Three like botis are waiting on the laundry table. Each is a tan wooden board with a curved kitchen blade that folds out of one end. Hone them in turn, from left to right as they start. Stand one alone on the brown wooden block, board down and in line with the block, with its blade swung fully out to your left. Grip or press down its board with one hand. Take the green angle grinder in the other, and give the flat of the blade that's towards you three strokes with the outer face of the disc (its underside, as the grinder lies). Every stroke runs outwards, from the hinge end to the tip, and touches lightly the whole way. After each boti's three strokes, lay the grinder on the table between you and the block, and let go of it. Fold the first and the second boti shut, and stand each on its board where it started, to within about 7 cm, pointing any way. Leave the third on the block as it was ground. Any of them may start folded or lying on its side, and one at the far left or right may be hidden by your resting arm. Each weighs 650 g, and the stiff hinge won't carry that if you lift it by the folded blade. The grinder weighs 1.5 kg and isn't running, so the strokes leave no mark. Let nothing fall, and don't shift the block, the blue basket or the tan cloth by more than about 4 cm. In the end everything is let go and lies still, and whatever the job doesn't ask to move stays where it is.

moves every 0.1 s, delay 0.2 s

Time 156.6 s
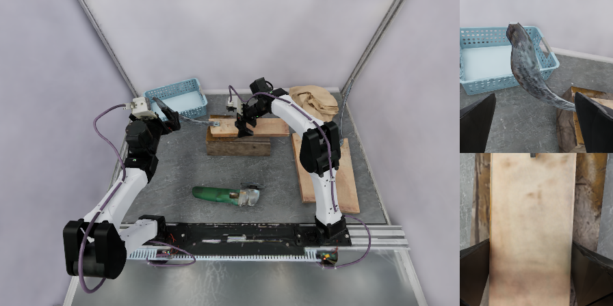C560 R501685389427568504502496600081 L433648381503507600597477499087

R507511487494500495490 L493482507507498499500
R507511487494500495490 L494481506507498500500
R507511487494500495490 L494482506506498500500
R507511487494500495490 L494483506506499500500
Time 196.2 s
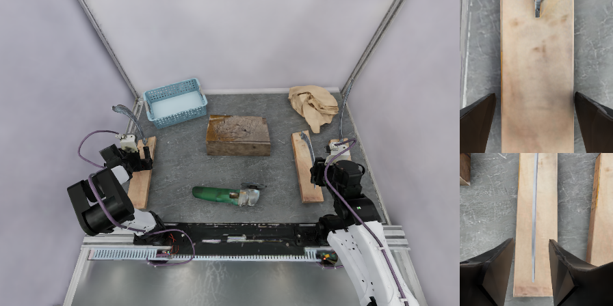C560 R575677336500551586600501499040 L391699362494560580600504505086

L511511479492500494500
L514527478487499492500
L513531478486499492500
L512531478485498492500
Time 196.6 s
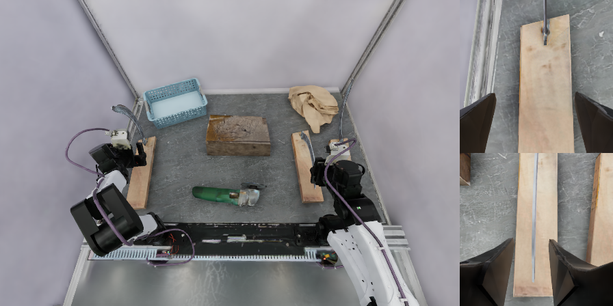C560 R575677336500551586600501499040 L390691362493553585600506504086

L512531478485498492500
L512530478486498492500
L510528480487498493500
L509524483489499494500
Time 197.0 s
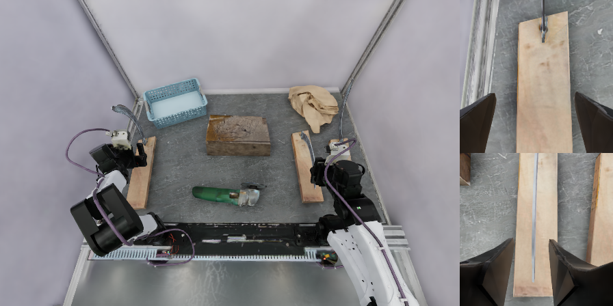C560 R575677336500551586600501499040 L391694360494556583600504505086

L507517487491499495500
L505510492494499497500
L503504495497500498500
L501501499
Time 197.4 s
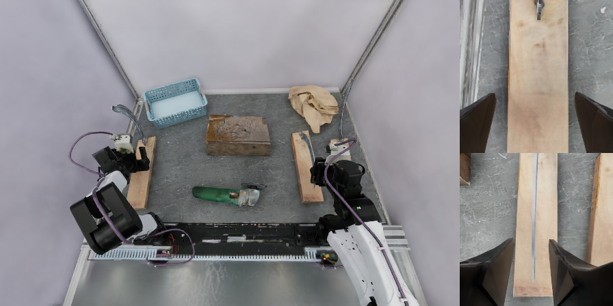C560 R575677336500551586600501499040 L392699357495563577600501506086

hold
L500497502
L500497503
L500497503
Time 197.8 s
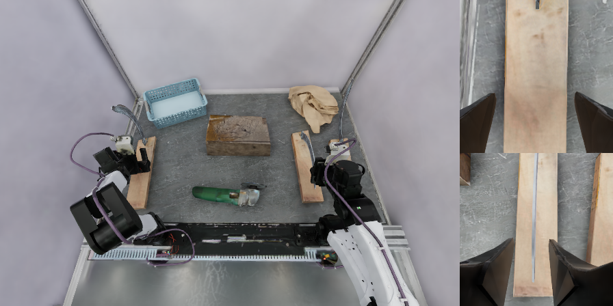C560 R575677336500551586600501499040 L393699356496564576600500506086

L500497502
L500497502
L500497502
L500497502
L500497502
L498476503500500499500
L496456504498499497500
L495435505497499497500
L497425503496498496500
L503433499493499495500
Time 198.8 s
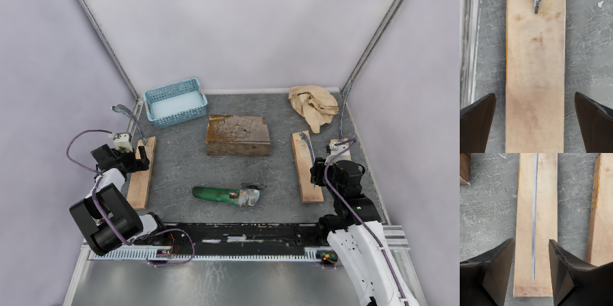C560 R575677336500551586600501499040 L391690359496564577600500505086

L508444496489499493500
L508454506486500494500
L506461518484501495500
L505468529482501496466
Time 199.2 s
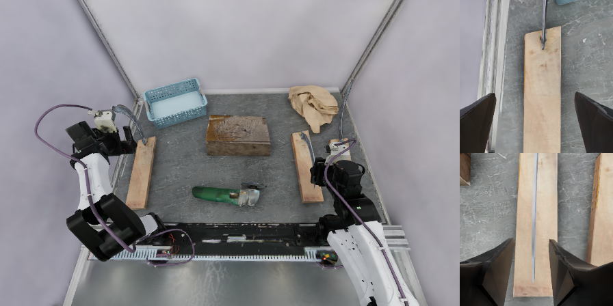C560 R575677336500551586600501499040 L389664363496564577600501504086

L504472532481499497466
L503472534482497498475
L502472534483496499500
L502485518486495499500
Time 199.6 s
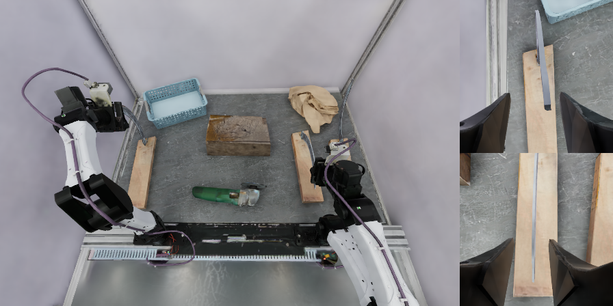C560 R575677336500551586600501499040 L390649380500572569600501498053

L502499500488495498500
L504510484490494498500
L502507485493495498500
L500503491496495499500
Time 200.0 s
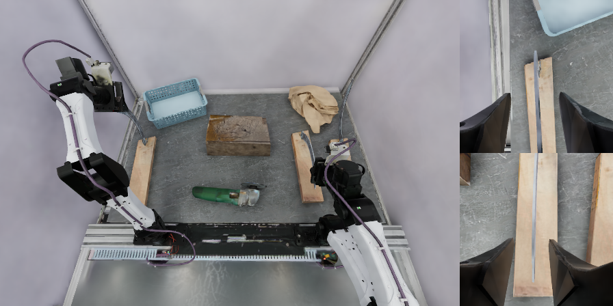C560 R575677336500551586600501499040 L390647385500577564600501498053

L501502492496496499500
L500501494497496500500
L500500496
L501498499
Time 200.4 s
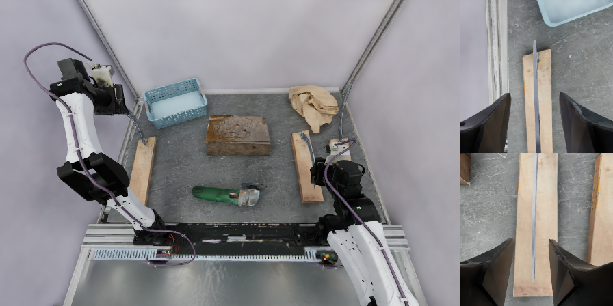C560 R575677336500551586600501499040 L390648383499580560600500501053

L501497501
L502497501
L501497501
L501497501
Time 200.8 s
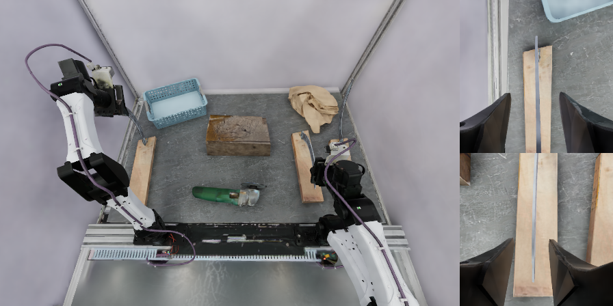C560 R575677336500551586600501499040 L390648383498580560600501503053

L500497500
L500497500
L500497500
L500497500
L500497500
L501497500501501500463
L502498499501502500463
L502499499501501500460
L501500500501501500483
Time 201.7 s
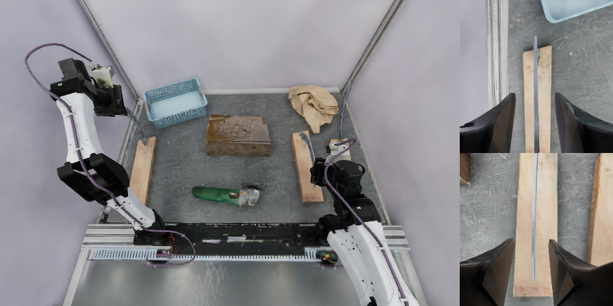C560 R575677336500551586600501499040 L391647382498580560600501503017

L501502500500501499491
L501502500
L500503500
L501502501
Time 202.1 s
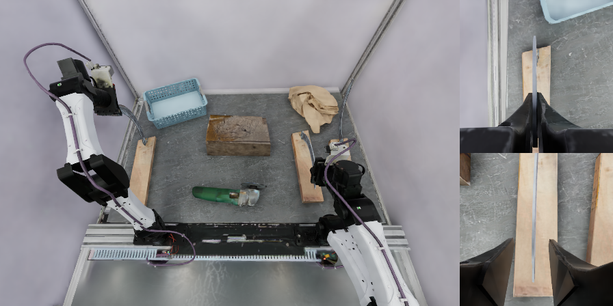C560 R575677336500551586600501499040 L391647382498580561600500503003

L501505493502502500499
L502507485503501500499
L501507480511502501499
L501506479516503501499
L501510474519504501499
L502512472520504500499
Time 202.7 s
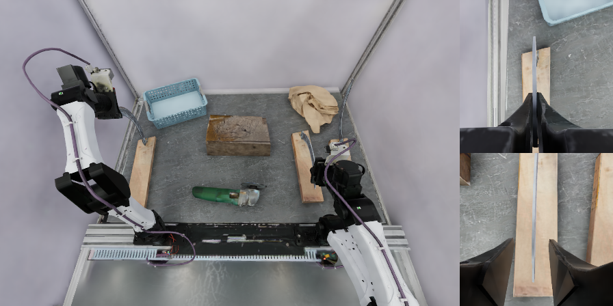C560 R575677336500551586600501499040 L392647377497573569600501503003

L503514471520504500499
L504515471520504500499
L505517471520505501499
L505518471521505501499
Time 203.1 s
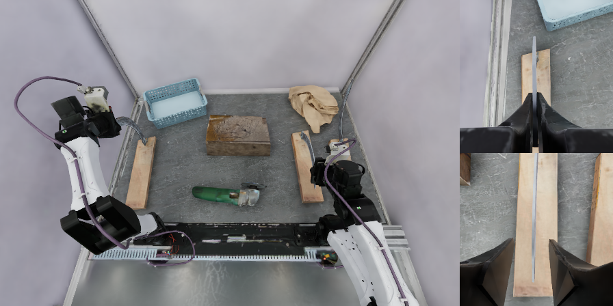C560 R575677336500551586600501499040 L392650365496556583600501503003

L505520472521506501499
L505520473521506501499
L503522477517504500499
L502522482512503499499
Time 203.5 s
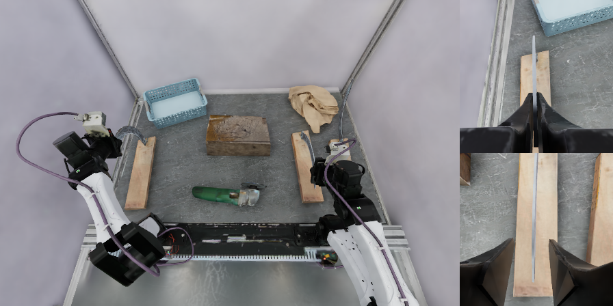C560 R575677336500551586600501499040 L393656353497537593600501503003

L500520487507501498499
L499520489505500497499
L498520490503500496499
L498518493501499496499
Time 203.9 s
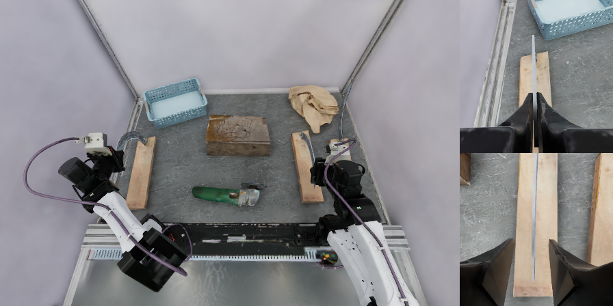C560 R575677336500551586600501499040 L394661348497525597600502503003

L497514496499499496499
L497510499498499497499
L496505500491500497525
L495501500484500498525
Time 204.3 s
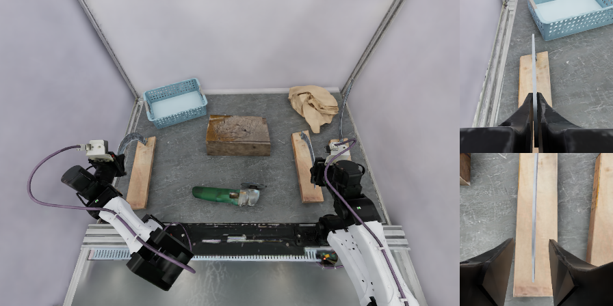C560 R575677336500551586600501499040 L394662346497522598600502502004

L495501500476500497521
L496502500471499497500
L497512497468498495500
L498519494465496494500
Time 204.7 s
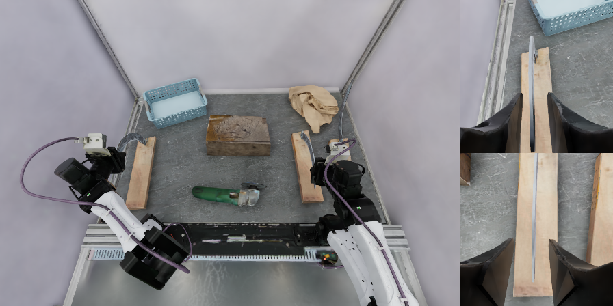C560 R575677336500551586600501499040 L393658347498533594600505500026

L497521491464496494500
L497518490464496495500
L496516489464496496500
L496513488464496497500
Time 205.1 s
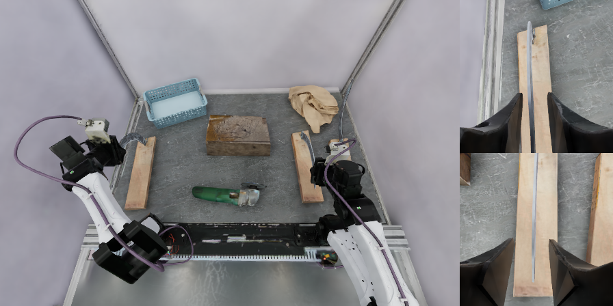C560 R575677336500551586600501499040 L393660349500559581600501499026

L497512488464496497489
L497512487464496497489
L498512486472496498492
L499511485480496498500
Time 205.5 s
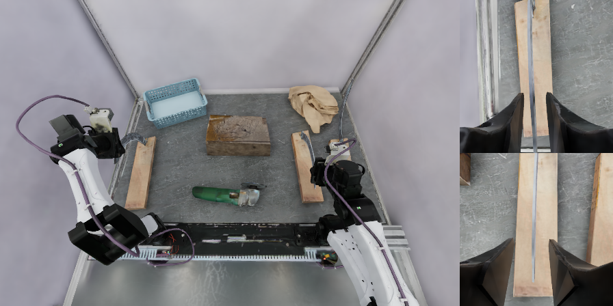C560 R575677336500551586600501499040 L393660350500579561600501499016

L499510485487496498500
L499506490492497499500
L498504495494497499500
L497503497495498499500
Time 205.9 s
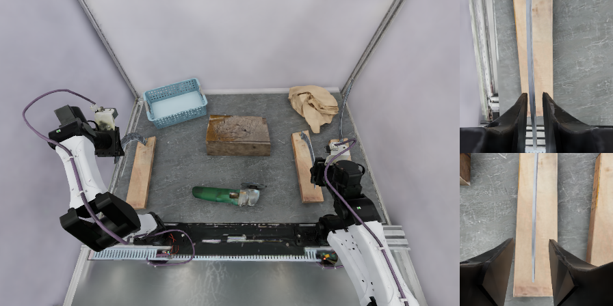C560 R575677336500551586600501499040 L393662347500587550600500500016

L498503498496498499500
L498503500497498499500
L500502499
hold
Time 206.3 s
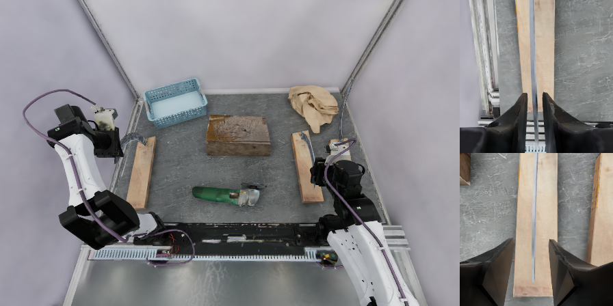C560 R575677336500551586600501499040 L392663346499589546600501501016

hold
hold
hold
hold
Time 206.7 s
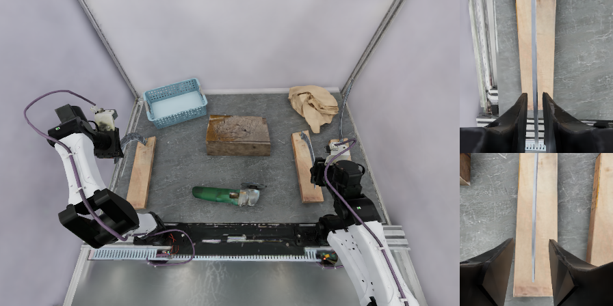C560 R575677336500551586600501499040 L392663346499589546600500502016

L500500501501501500485
L500500501501501500485
L500500501501501500492
hold
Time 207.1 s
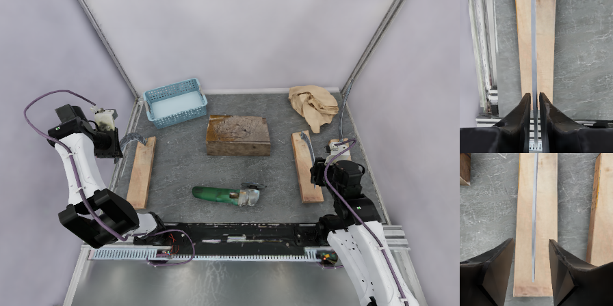C560 R575677336500551586600501499040 L393663346499589546600499503003

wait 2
L500506496504502501499
L501513492506503501499
L501521488514504502499
L501525488521506502499
L501529486523506503499
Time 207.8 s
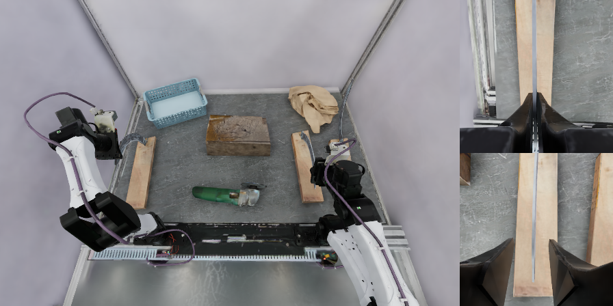C560 R575677336500551586600501499040 L393665344499587550600500503003

L502530487524506503499
L502530489524506504499
L502531491524507504499
L502531493524507504499
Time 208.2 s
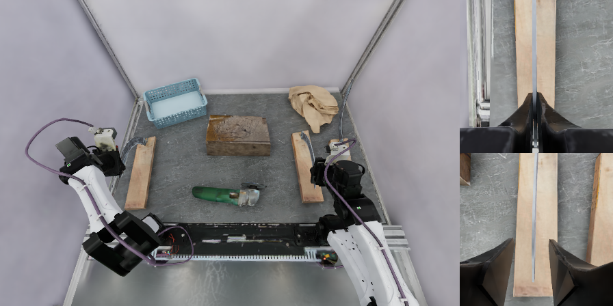C560 R575677336500551586600501499040 L393674337498574567600500503003

L502531494524507505499
L501531496524506506499
L500530497525506507499
L501533496521504504499
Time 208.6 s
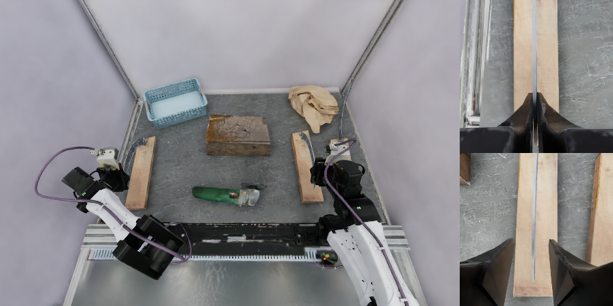C560 R575677336500551586600501499040 L393687331497556583600500503003

L502534495517502503499
L503531496512501501499
L503523497507500501499
L503522496
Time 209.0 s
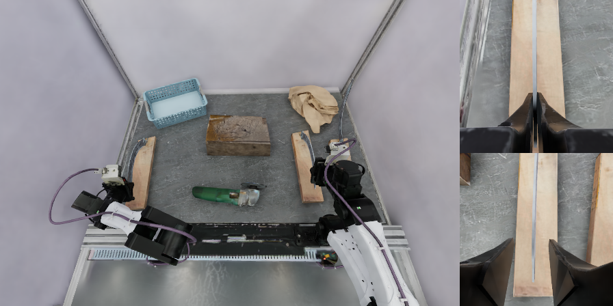C560 R575677336500551586600501499040 L393693330498540592600499503003

L502508495496499501533
L503493495495499500533
L503472495495498499528
L503451497497499498500
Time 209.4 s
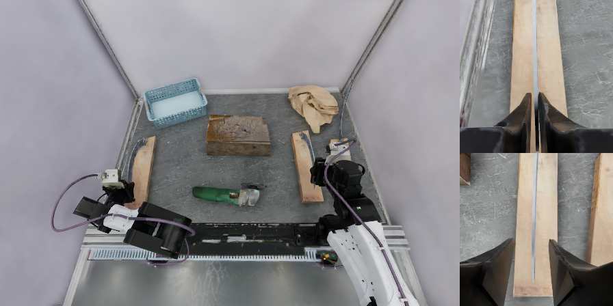C560 R575677336500551586600501499040 L393694330497538593600501503033

L505461498498499497500
L510486497497500492500
L514510496496499488500
L512513496497499489500
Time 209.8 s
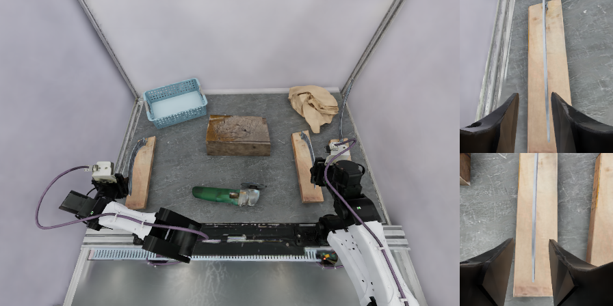C560 R575677336500551586600501499040 L391678330494536593600509503035

L508510498498499492500
L507508498498499493500
L505507499499499494500
L504506499499500495500
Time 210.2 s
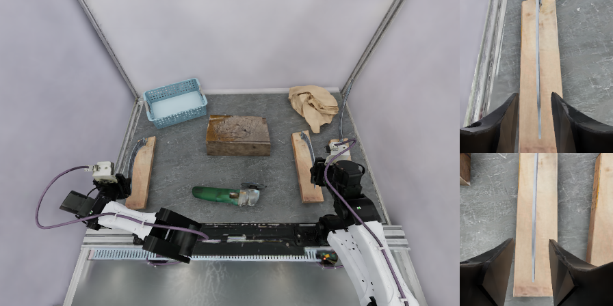C560 R575677336500551586600501499040 L392680329496538592600504503035

L503505499499500497500
L503504500
L501502500
hold
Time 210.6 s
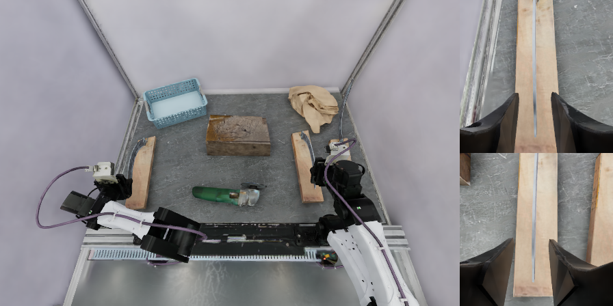C560 R575677336500551586600501499040 L393681329497540592600501503035

hold
hold
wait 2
R501514499499500500487
R502529499498500500487
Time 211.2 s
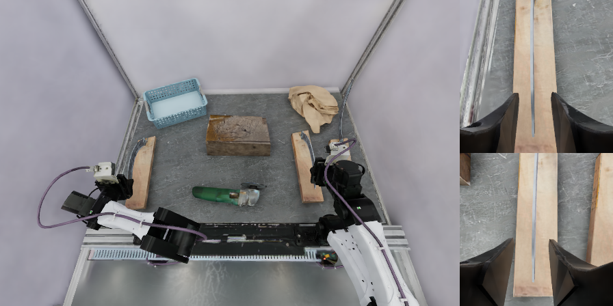C560 R575677336500551586600501499040 L394682329497540592600500503035

R502543498498500500490
R502547499498500499500
R501528502501500499488
R500509505503500500489
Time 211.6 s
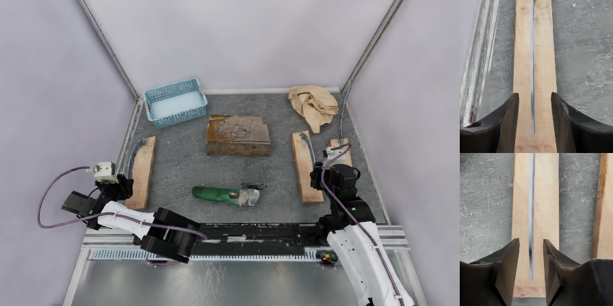C560 R576690334501556583600500499027 L394682329497540592600500503035

R500495507505500500492
R500494506505500500500
R500496504503500500500
R500498503
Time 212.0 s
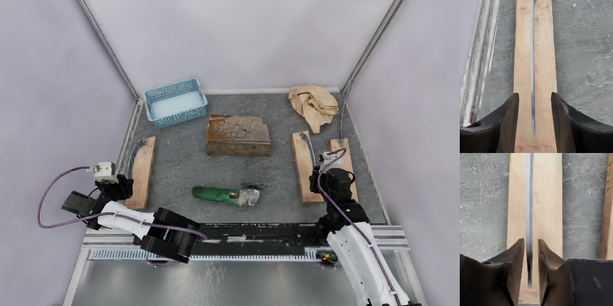C560 R576693335501555584600501499016 L394681329497540592600500503035

R500500502501499499485
R500501501500499499485
R500502500500500499492
R500502500
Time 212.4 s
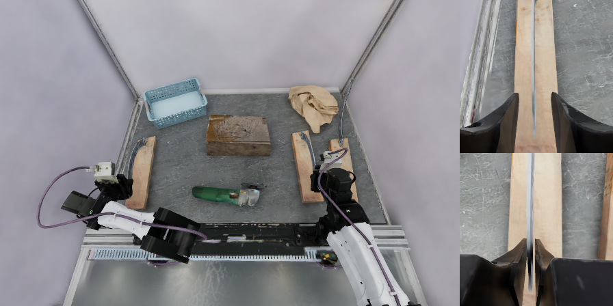C560 R576692335501553585600500499003 L394681329497540592600501503035

R500502500
R500502500
R500487506
R499472513500500501499
R499464513492500501499
R499457512486500501498
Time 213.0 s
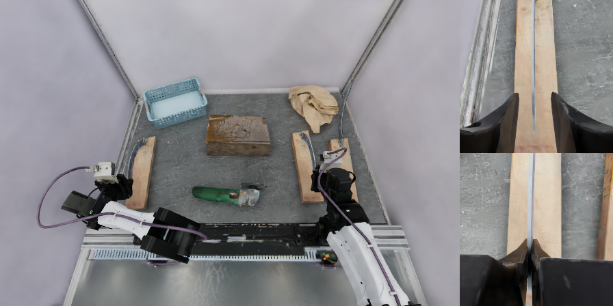C560 R576692336501554584600499500003 L394681329497540592600501503035

R499450513484500501499
R499448513483500501499
R499449515483500501499
R500449516484500500499
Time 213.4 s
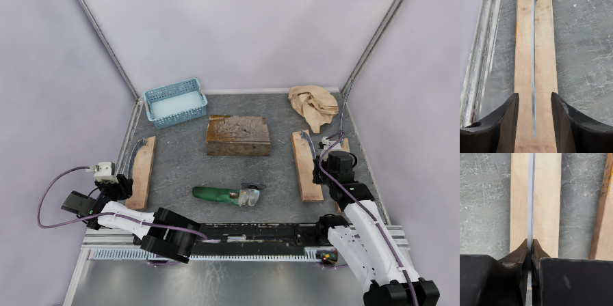C560 R576684339501572570600499499003 L394681329497540592600501503035

R500448525487500501499
R499447532490501501499
R500457525496500501499
R500466516
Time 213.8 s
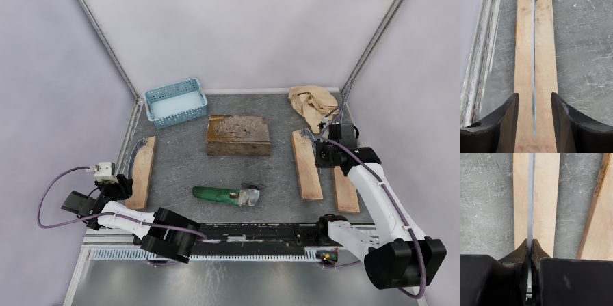C560 R576674345501585552600499499003 L394681329497540592600501503035

R500475507506500501499
R500476504507500501499
R500476504507500501529
R500476504507500501529
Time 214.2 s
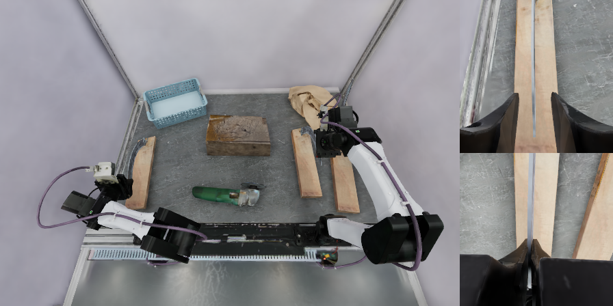C560 R576672349501587548600499499003 L394681329497540592600501503035

R501477504506500501524
R501488500
R501502496
R500509494495499500500
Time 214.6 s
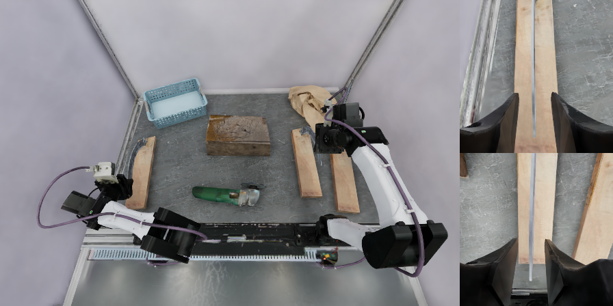C560 R576663351501582557600500498030 L394681329497540592600501503035

R500509495495499500500
R500510494498500500500
R500510493500500499500
R500510492503500499500
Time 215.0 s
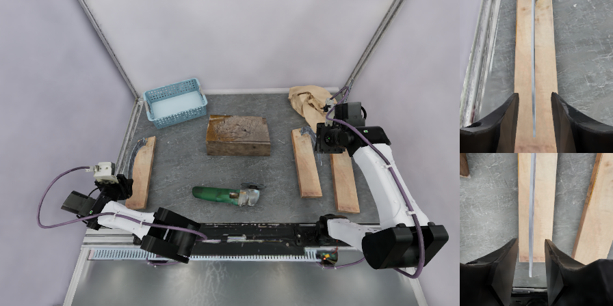C560 R576665350500584555600500499030 L394681329497540592600501503035

R500510492505500500500
R501508494507500500500
R500506497507500500500
R499504501513500500500
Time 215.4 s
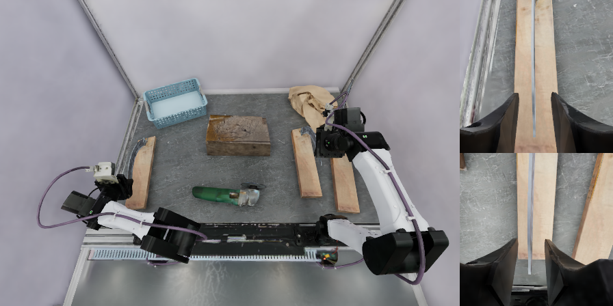C560 R576667346500583556600500499030 L394681329497540592600501503035

R499503504519500500500
R499501505524500500500
R499496508528500500500
R499493512530500500500
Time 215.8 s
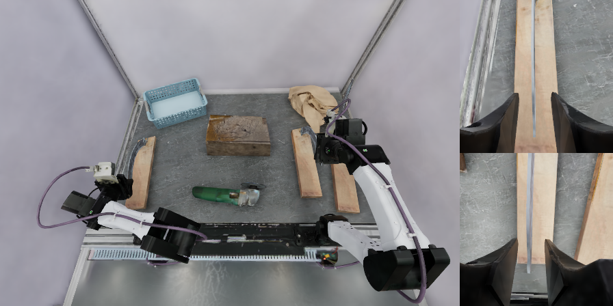C560 R576669344500574567600501499030 L394681329497540592600501503035

R500494514530501500500
R500493514530501500500
R500491514531501500500
R500489514531501500500
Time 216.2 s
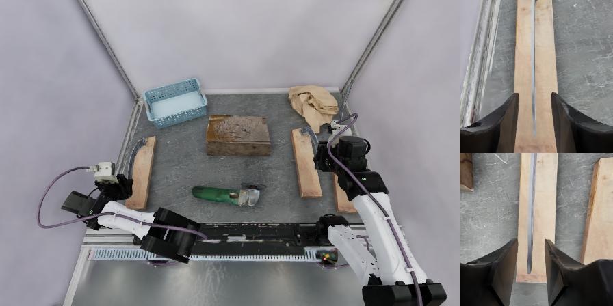C560 R576670343499557582600502500030 L394681329497540592600501503035

R501488513532501500500
R501488513531502500500
R501487511532502500500
R501485510525502500500
